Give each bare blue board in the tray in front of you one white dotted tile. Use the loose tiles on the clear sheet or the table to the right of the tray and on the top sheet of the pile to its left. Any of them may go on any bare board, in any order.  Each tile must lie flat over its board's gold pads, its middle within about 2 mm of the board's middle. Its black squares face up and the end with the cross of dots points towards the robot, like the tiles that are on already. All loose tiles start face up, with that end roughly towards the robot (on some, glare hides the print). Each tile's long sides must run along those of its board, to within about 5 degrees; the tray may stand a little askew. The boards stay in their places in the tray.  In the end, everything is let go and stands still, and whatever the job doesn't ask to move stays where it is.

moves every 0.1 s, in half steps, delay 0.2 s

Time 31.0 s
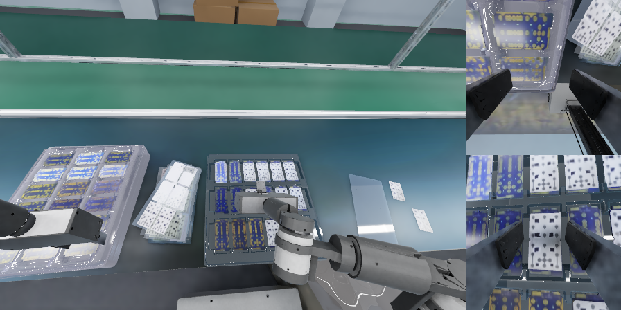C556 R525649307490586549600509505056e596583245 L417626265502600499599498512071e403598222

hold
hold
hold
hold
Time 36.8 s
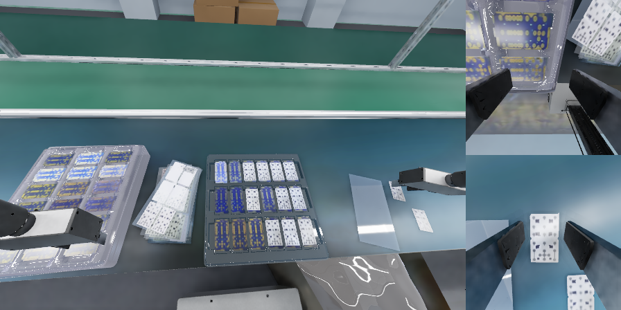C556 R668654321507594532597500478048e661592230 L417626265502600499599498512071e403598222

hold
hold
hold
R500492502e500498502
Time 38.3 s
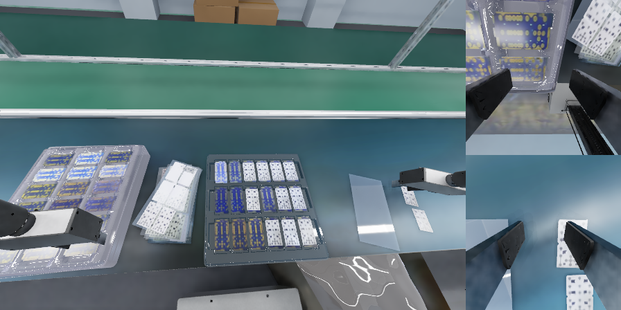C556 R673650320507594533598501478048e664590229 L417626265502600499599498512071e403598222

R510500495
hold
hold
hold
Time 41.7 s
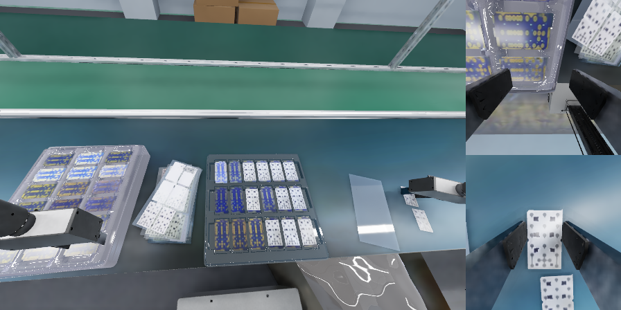C556 R678652316507594532597500477042e671587225 L417626265502600499599498512071e403598222

R502474500
R500486500
hold
hold
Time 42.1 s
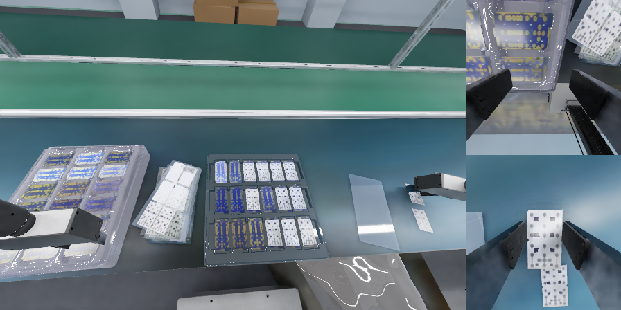C556 R678648317507594532597500478042e672584225 L417626265502600499599498512071e403598222

hold
R463506509498498504500e487502513
R370512527493494510500e453508545
R269508539491490513500e412508578
R209490535489484511500e383498592
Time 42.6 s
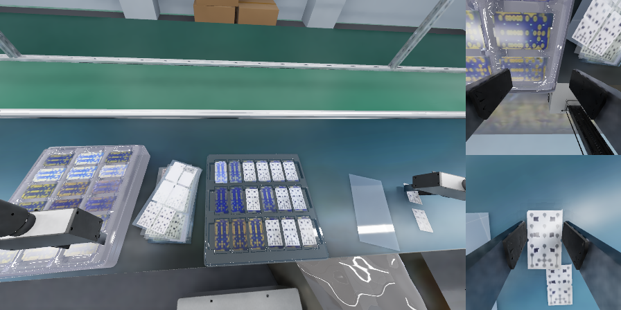C556 R667649319504595530597503478042e666584230 L417626265502600499599498512071e403598222

R210470515492480505500e371484589
R263462499496482500500e385478566
R350470493498488498500e421482538
R442486496e467492516
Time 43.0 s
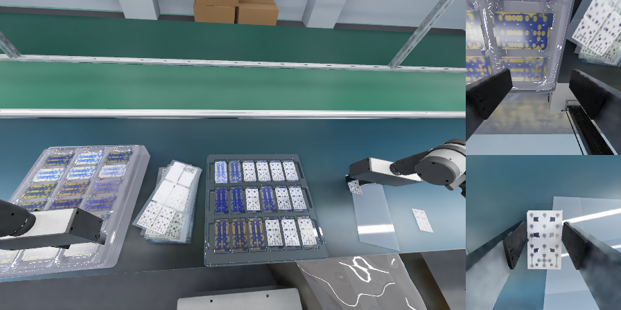C556 R605644323496597524599507490042e646583245 L417626265502600499599498512071e403598222

R490498499
hold
hold
hold
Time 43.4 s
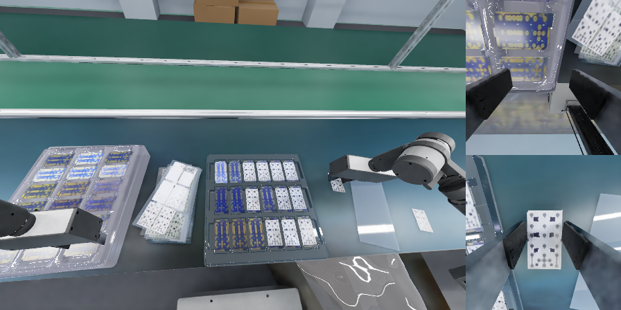C556 R601643323496597524599506491042e637582249 L417626265502600499599498512071e403598222

R482504499e490500503
R432512493500496498500e459498509
R375520483500492496500e421496516
R332520472502488496500e393494514
R312516460506486494500e379490507
R311508452510486495500e376484497
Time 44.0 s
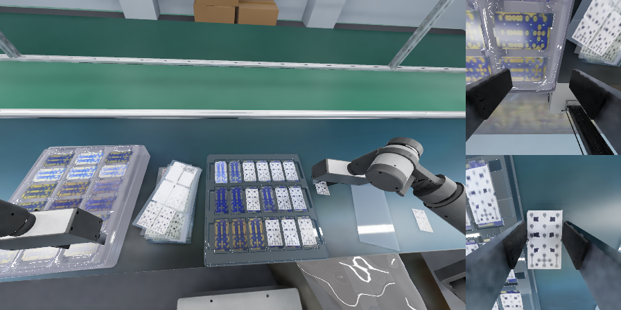C556 R578647319497597524600504495042e624581250 L417626265502600499599498512071e403598221

R327498449512486495500e385482488
R365492456512488497500e409484483
R418494470508492499500e445490488
R469498490e480496495
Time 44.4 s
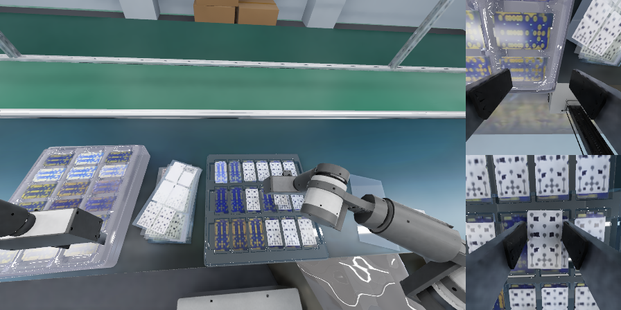C556 R540647309498595532600501505042e603578250 L417626265502600499599498512071e403598221

R494500498
hold
hold
hold
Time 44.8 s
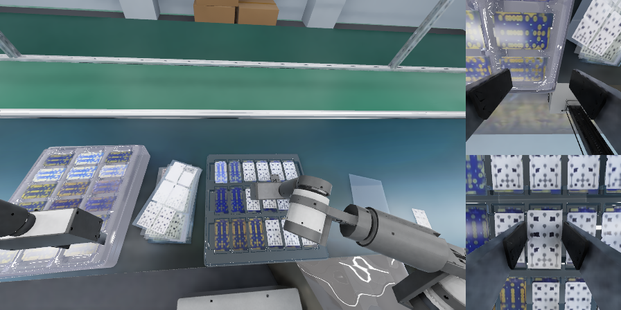C556 R538647308498594533600501506042e598578249 L417626265502600499599498512071e403598221

hold
R500506500e500504498
R500520498e499514492
R500522496e497516492
R500512496e498508496
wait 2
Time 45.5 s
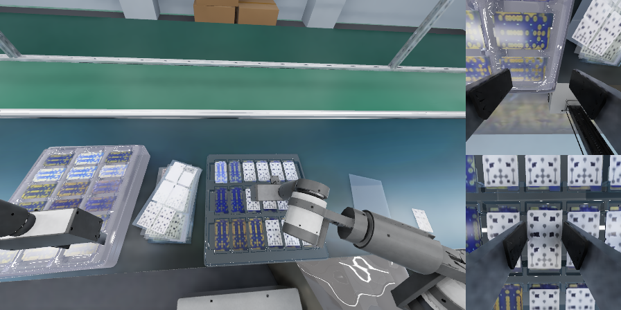C556 R539650308498594534600500505042e598579248 L417626265502600499599498512071e403598221

hold
hold
R500500500500500500514
hold
R498500500500500500495
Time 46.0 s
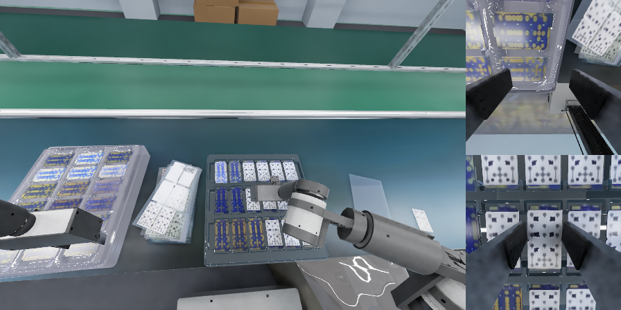C556 R539650308498594534600500505051e598580248 L417626265502600499599498512071e403598221

R500498500500500500492
hold
hold
hold
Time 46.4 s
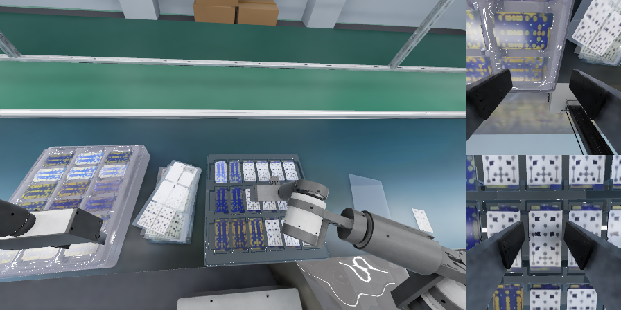C556 R538650308498594534600500505048e598579248 L417626265502600499599498512071e403598221

hold
R500490500
R500480500
R500476500
R500474500
R500472502
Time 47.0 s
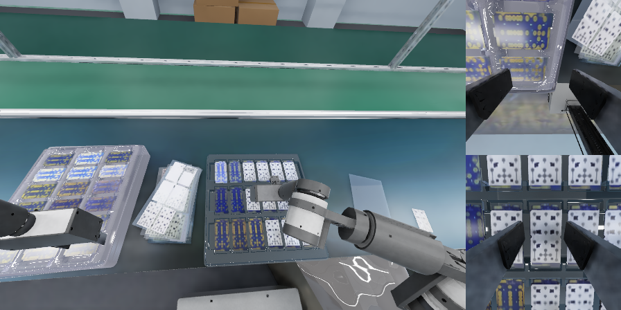C556 R538647308498594533600500506048e598578248 L417626265502600499599498512071e403598221

R500484500
hold
hold
hold
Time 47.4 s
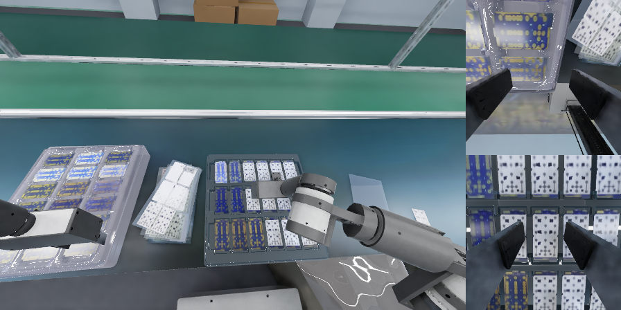C556 R538643308498594534600500506048e599577249 L417626265502600499599498512071e403598221

hold
R516500499496500502500e514504503
R554500498488504505500e549514510
R598496499479508511500e587526510
R632484502479508515500e614532504
R644470502485510517500e623532495
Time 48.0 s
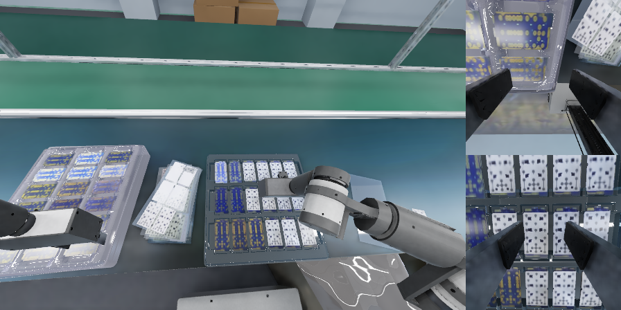C556 R549642308495597525600505503048e609580250 L417626265502600499599498512071e403598221

R630468503491510513500e603524487
R584476502495506508500e565512489
R536490501e526504496
R508498499
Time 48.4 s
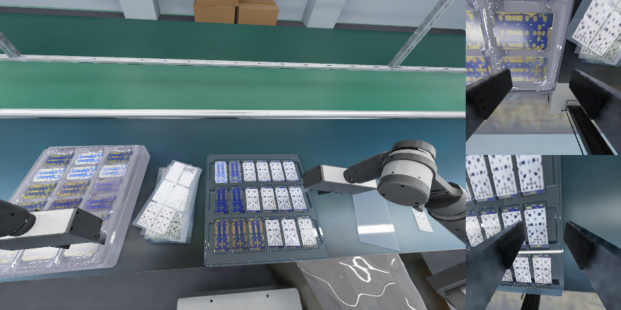C556 R576636308487597518599514496048e628584249 L417626265502600499599498512071e403598221

hold
hold
hold
hold
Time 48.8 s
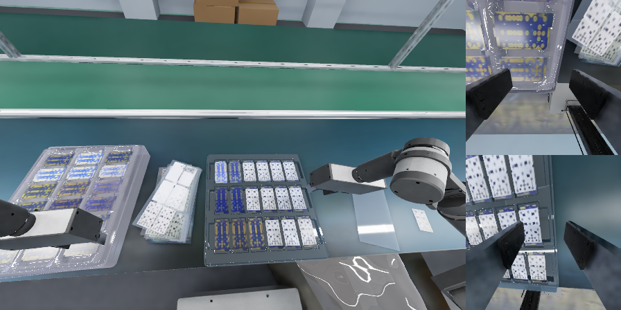C556 R576636308486597518599515496048e633586248 L417626265502600499599498512071e403598221

R524504502e516506495
R588512502498506504500e560520476
R664516500498512506500e608530452
R719510490504514502500e634530427
R734500477506514498500e633520411
R709488471507514492500e610504420
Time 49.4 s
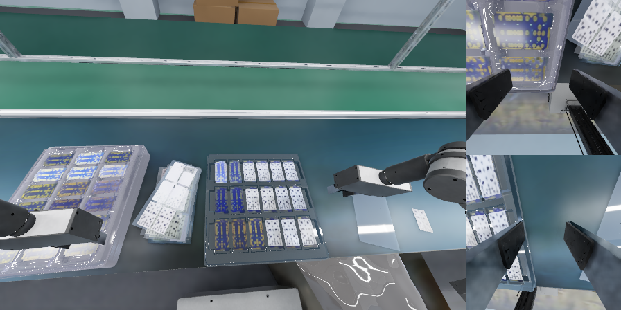C556 R607639307485597519598517491048e648589240 L417626265502600499599498512071e403598221

R636484478507510492500e568498445
R553492490e526498476
R510498497
hold
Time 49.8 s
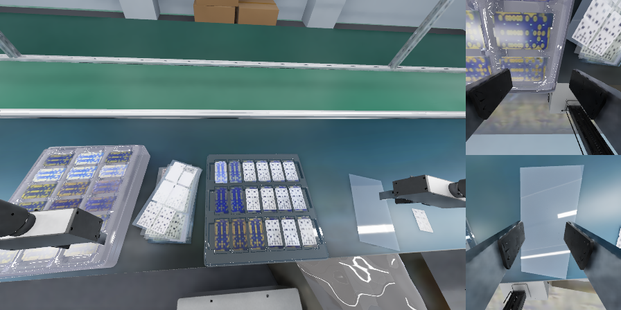C556 R637636303490597524598514485048e665590227 L417626265502600499599498512071e403598221

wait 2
R520514499e509504487
R577542492506504496500e532514450
R642566476511508489500e553516410
R679566465511506481500e560504394
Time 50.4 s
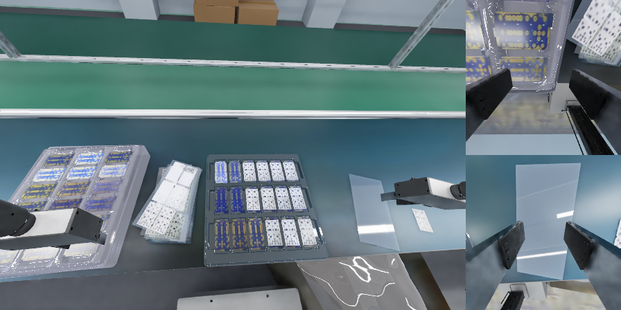C556 R648642301492596527598512485048e670591219 L417626265502600499599498512071e403598221

R675548459510502477500e553492404
R619524468507502482500e535490434
R549510484500502494500e514494473
R508502497
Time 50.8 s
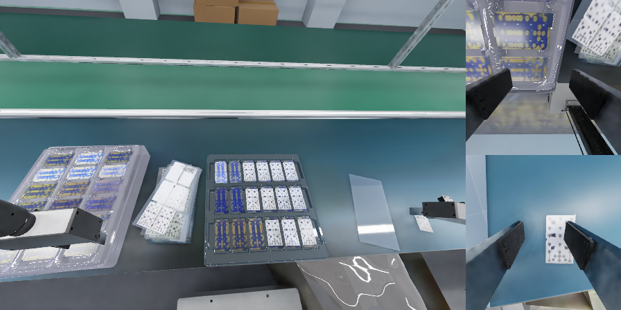C556 R678651294506594533598500482048e678592205 L417626265502600499599498512071e403598221

hold
hold
hold
hold
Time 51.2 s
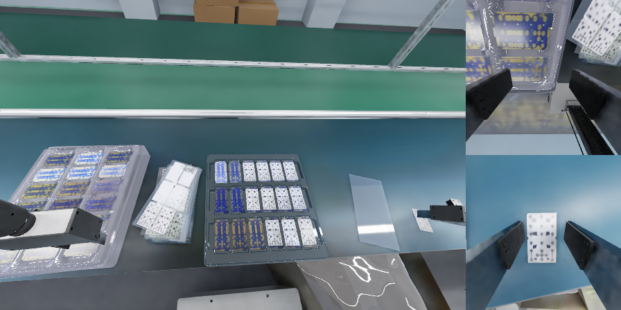C556 R679651294505594533598500482048e679591203 L417626265502600499599498512071e403598221

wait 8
R498508500e498504498
R496522500e492512497
R496524500e490514497
R498512500e494506500
hold
hold
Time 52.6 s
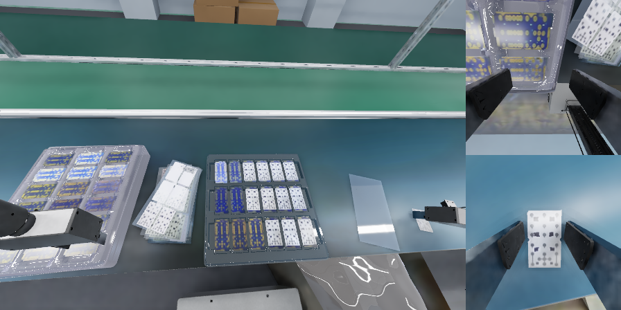C556 R677654294505594533599500483048e678593203 L417626265502600499599498512071e403598221

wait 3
R500502500
R500502500500500500495
R500500500500500500495e508488499
R500500500500500500492e508488499
R500500500500500500492
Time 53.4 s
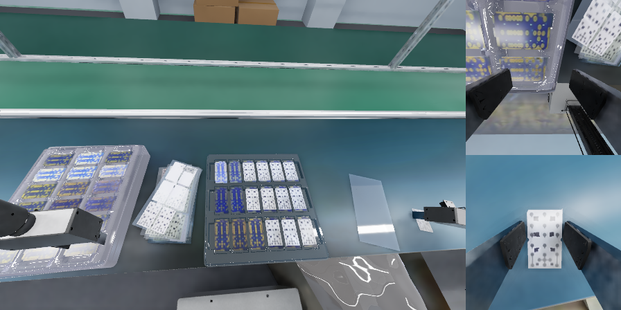C556 R677654295505594533599501483044e678593203 L417626265502600499599498512071e403598221

R498502500500500500492
R500502500500500500495
R500500500500500500495
R500488500500500500506
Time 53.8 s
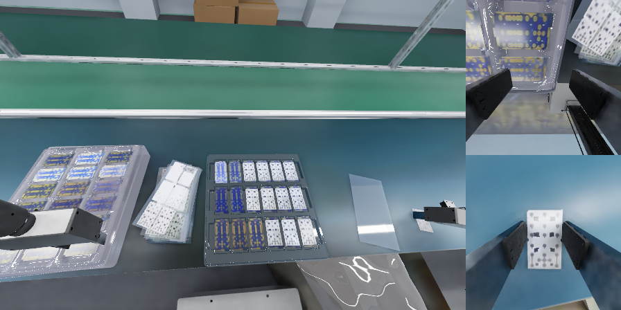C556 R678654295505594533599500483042e679592203 L417626265502600499599498512071e403598221

R500476500
R500472500
R500472500e520472501
R500474500e522468502
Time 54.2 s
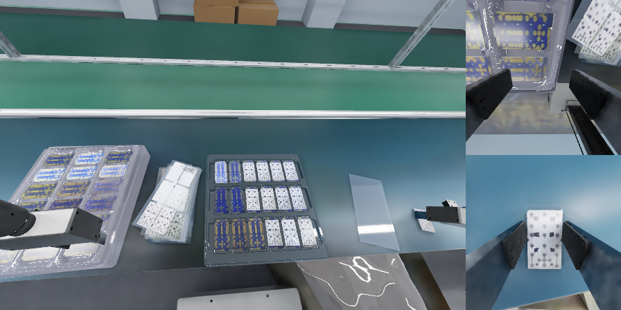C556 R677651294505594533599500483042e680590203 L417626265502600499599498512071e403598221

R502488498
hold
hold
hold
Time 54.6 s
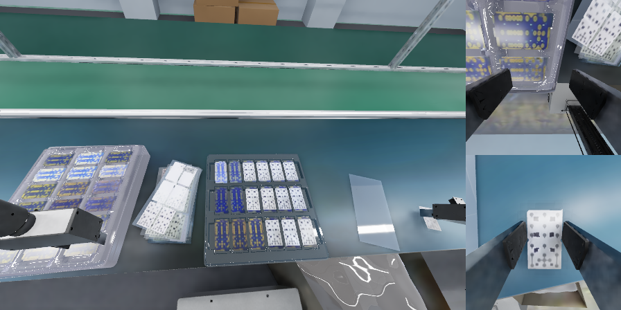C556 R677647294505594533599501483042e681588204 L417626265502600499599498512071e403598221

R474504504498500504500e493506512
R405514513493502514500e471522540
R322516521488500521500e441536572
R262500521484496523500e413538600
R236474513483492519500e391526614
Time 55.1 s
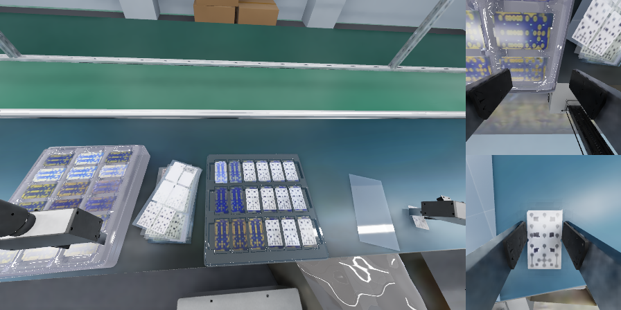C556 R651650297495596526598510481042e671591215 L417626265502600499599498512071e403598221

R245446504487488511500e381506616
R284434490492486503500e387490598
R339438484498488498500e404482573
R409460487500494496500e443484542
